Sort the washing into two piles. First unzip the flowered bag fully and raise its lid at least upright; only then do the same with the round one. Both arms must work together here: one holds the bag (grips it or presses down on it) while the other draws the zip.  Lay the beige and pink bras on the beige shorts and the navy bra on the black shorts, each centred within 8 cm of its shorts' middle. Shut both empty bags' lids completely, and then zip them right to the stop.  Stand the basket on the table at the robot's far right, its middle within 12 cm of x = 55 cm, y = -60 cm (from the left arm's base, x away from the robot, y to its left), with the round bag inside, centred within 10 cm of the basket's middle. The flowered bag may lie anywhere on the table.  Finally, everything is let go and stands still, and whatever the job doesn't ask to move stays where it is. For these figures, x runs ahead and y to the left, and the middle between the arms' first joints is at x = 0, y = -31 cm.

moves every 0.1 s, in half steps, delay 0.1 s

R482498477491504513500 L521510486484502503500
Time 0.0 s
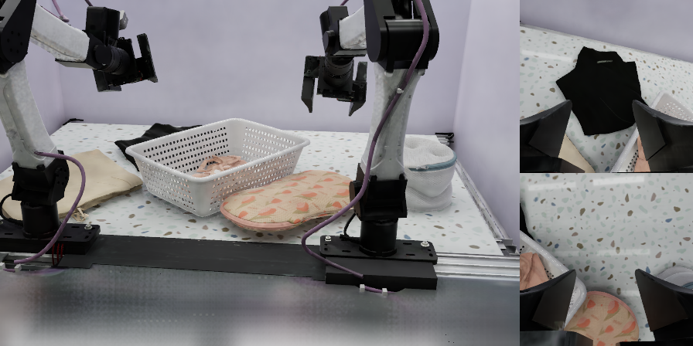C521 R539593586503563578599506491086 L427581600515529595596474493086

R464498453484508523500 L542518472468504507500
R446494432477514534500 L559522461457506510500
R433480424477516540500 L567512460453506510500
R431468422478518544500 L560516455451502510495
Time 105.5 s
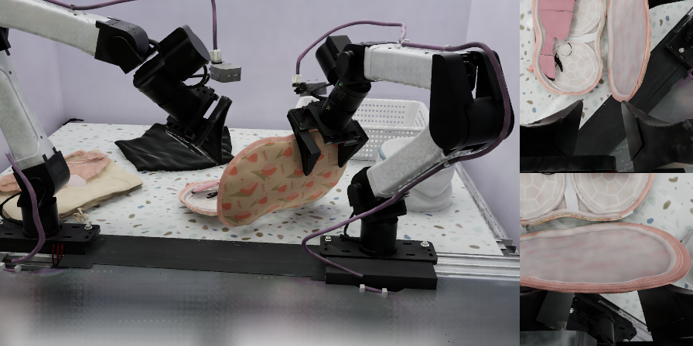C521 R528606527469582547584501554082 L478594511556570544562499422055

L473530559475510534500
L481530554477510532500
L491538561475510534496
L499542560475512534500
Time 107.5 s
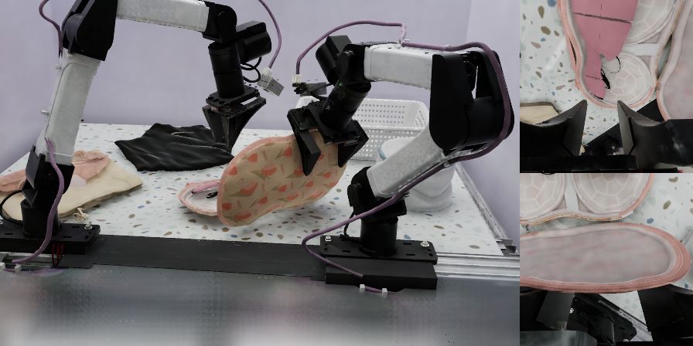C521 R528606527469582547584501554082 L482603551517598513560500420042

L486520501491498509500
L484518497491498509500
L486518497491498507500
L486518497491498507500
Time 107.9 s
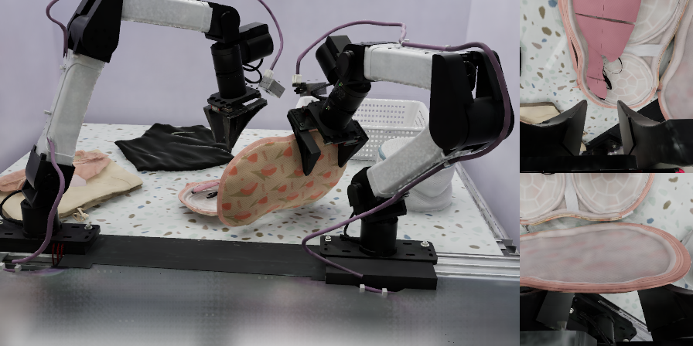C521 R528606527469582547584501554082 L482603552515598512559501419042

L486520499493498507500
L488518499493498507500
L492514499494500505500
L496508496
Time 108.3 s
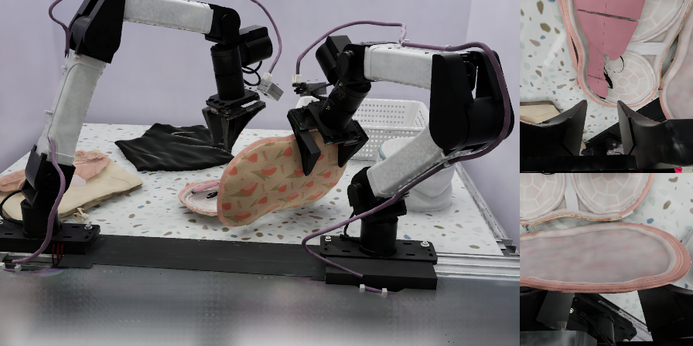C521 R528606527469582547584501554082 L481605552513599510560500420042

L498502496
hold
hold
hold
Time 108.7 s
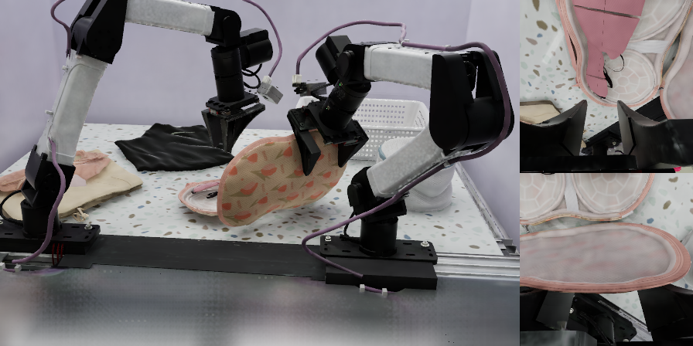C521 R528606527469582547584501554082 L481606552513599508560499420042

L513526507502500500504
L525550514500502500500
L540576523500504500500
L536570519
L540570521502504498505
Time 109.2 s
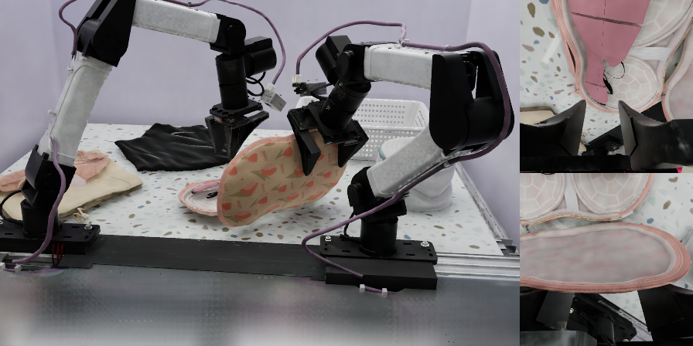C521 R528606527469582547584501554082 L483612553511599507559499419046

L542558520505504494505
L544558522505504494500
L536554519504504496500
L527550516
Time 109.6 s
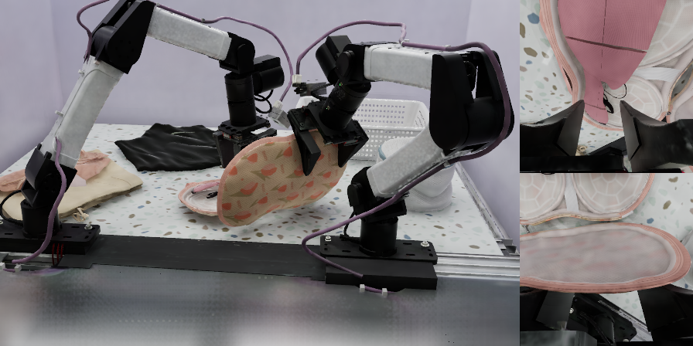C521 R528606527469582547584501554082 L486620555511599507558499419050

L523538512505502494500
L521532510505502494500
L515528507504500496500
L508532503
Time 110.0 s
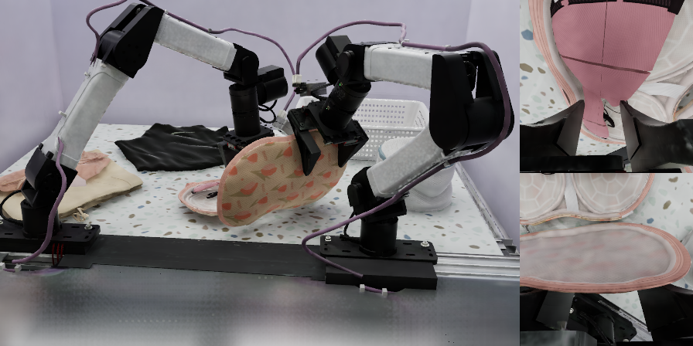C521 R528606527469582547584501554082 L489626557512599508558499418050

L504534500
L502536498
L500536498
L502536498
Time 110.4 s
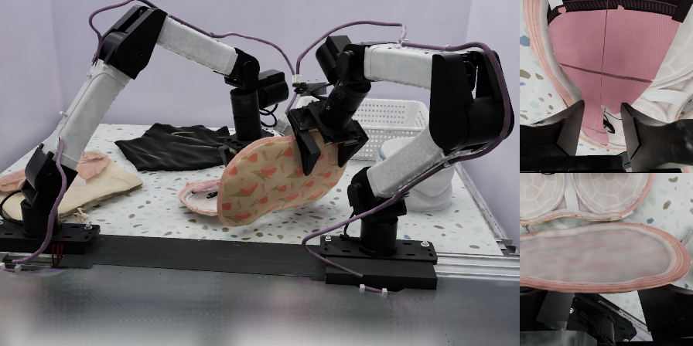C521 R528606527469582547584501554082 L490629558512599508558499418050

L502530498
L502526498
L500522500
L500520500502500500495
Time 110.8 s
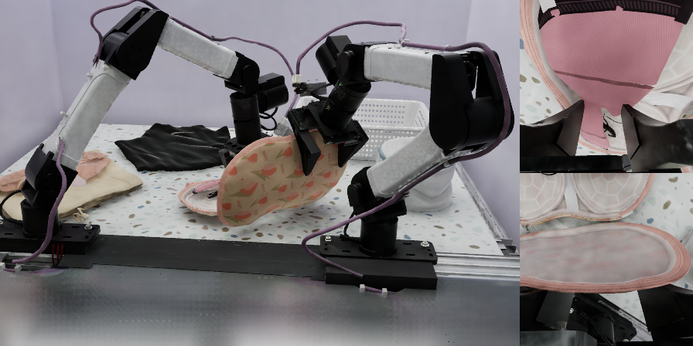C521 R528606527469582547584501554082 L490631557513599507558499418050

L500520498502500500495
L500520498502500500490
L498514500502500502490
L500508500502500502490
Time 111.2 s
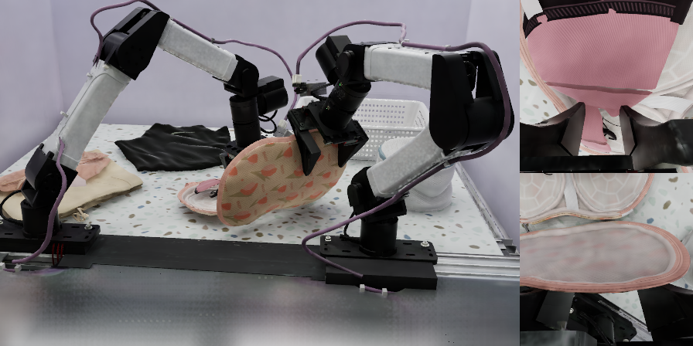C521 R528606527469582547584501554082 L490632557513599507558498418045

L498508500500500502490
L496506498500500502490
L496506498500500502490
L496506498500500502490
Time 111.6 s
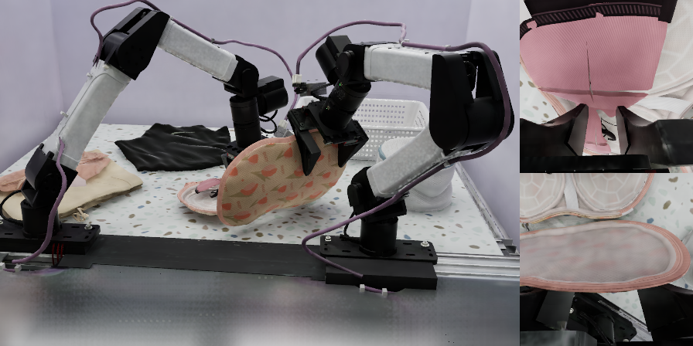C521 R528606527469582547584501554082 L490632557514599508557498418035

L496506498500500502490
L496506498500500502495
L498504498500500502495
L498504498500500502495
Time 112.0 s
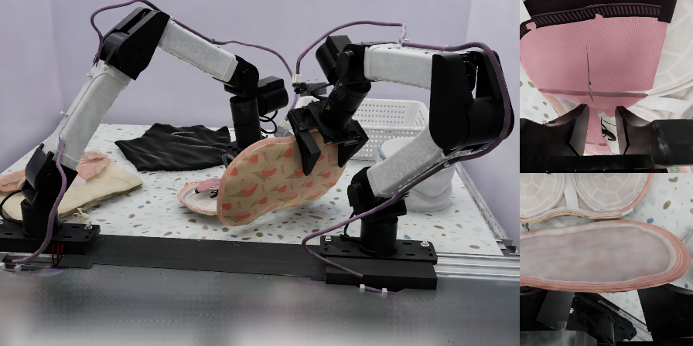C521 R528606527469582547584501554082 L490632557514599508557499418033

L498504498500500502505
L498504498
L496504498
L498504498
L498504498
L496504498
L498504498
L498504498
L496504498
L496504498
L498504498
L498504498
L498488498
L498474498
L496460498
L496444498
L498430498
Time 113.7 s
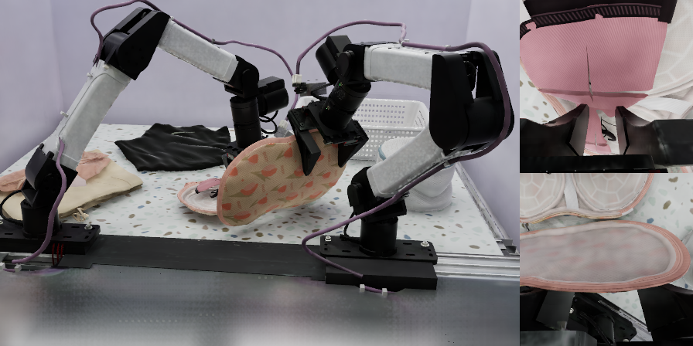C521 R528606527469582547584501554082 L490632557513599508557499418033

L500418500
L508422505
L510434505501500494500
L508444503501500494500
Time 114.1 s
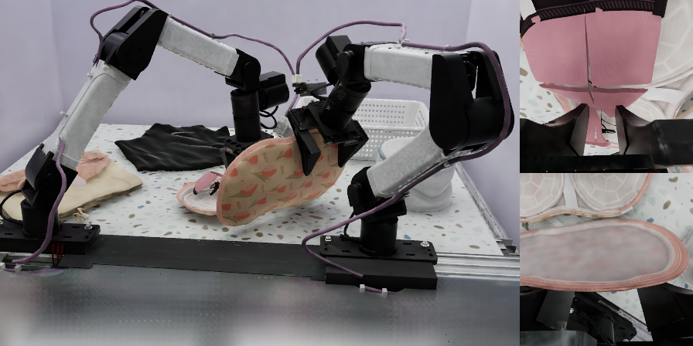C521 R528606527469582547584501554082 L489629557510599507557500418033

L510448503501500492500
L512450505503500492500
L515450507503500490500
L515454507503500490500
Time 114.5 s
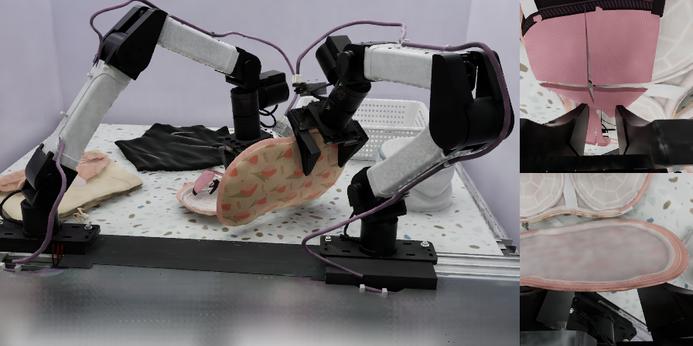C521 R528606527469582547584501554082 L488627556509599506557500418033

L512462505503500492500
L506470503503500494500
L504478502
L502488502
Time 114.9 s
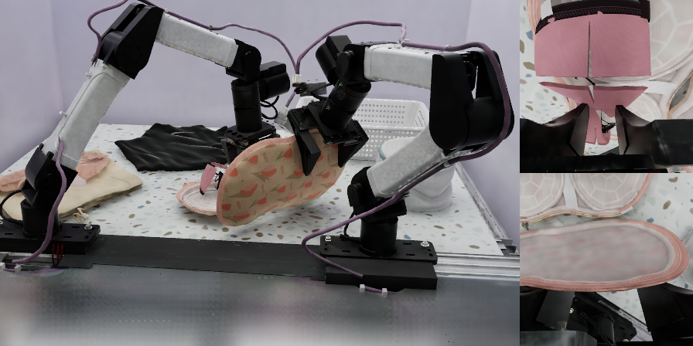C521 R528606527469582547584501554082 L489623557511599508557500418033

hold
L502504500
L500506500
L500506500
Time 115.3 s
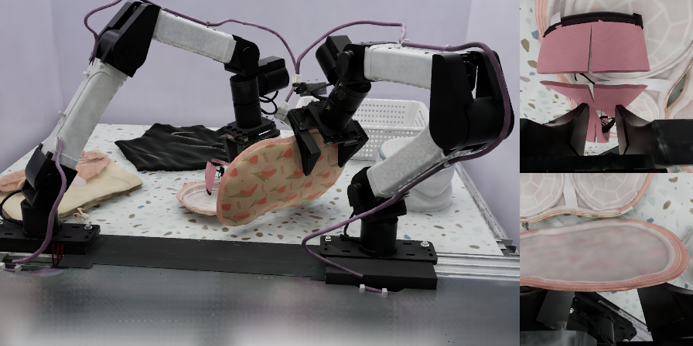C521 R528606527469582547584501554082 L490621557513599509557500418033

L500506500
L500506500
L500506500
L500506500
L500506500
L500506500
L498470502
L496436504
L495404506
L491386509
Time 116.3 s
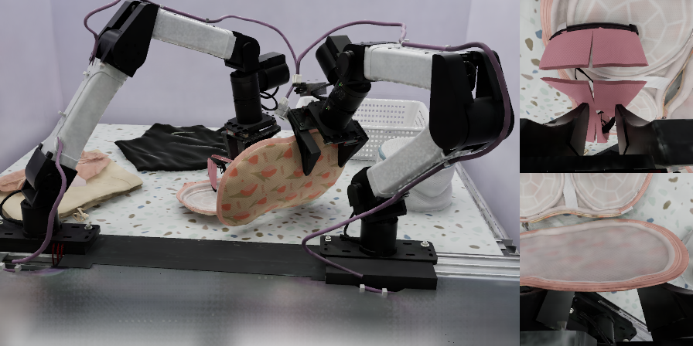C521 R528606527469582547584501554082 L491617558514599509557500418033

L472386502496500504500
L456392498493500509500
L425424494491498513500
L401452495489498513500
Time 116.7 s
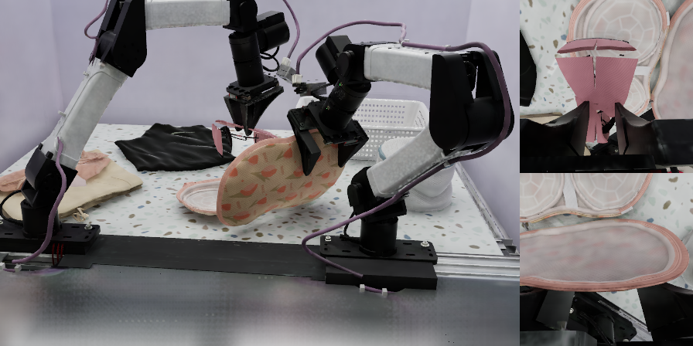C521 R528606527469582547584501554082 L492597561519597513558500418033

L391478491487498515500
L387480490491498511500
L393478491496498504500
L395486489
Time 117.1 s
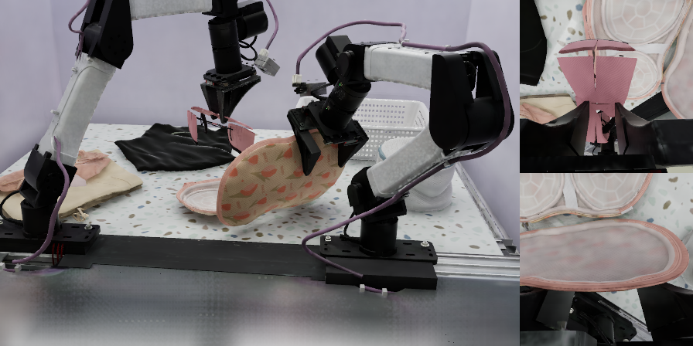C521 R528606527469582547584501554082 L477593561512599509560500420033

L429492496
L438496501500500498500
L436504502
L419510495496500498500
